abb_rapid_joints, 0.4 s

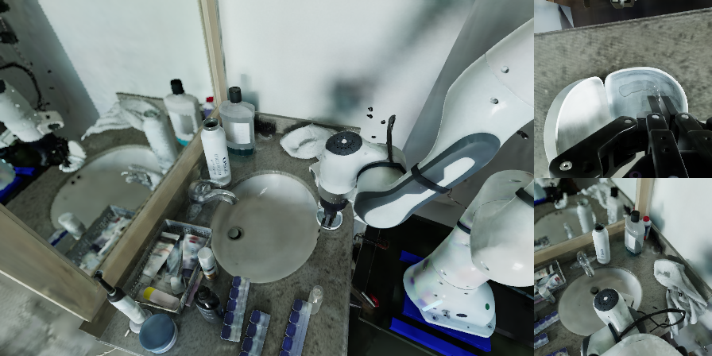R joints -9 -13 5 -168 -18 152 9, 319 -42 21, -5 -15 -99, -4 99 -15, 7. Camera 293 451 700, 30 -61 -73, -90 -44 0
MoveAbsJ [-9.5,-13.5,5.2,-168.2,-17.9,151.8,8.5], vmax, fine, tool0;
g_MoveTo 7.1;

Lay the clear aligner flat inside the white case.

g_MoveTo 17.3;
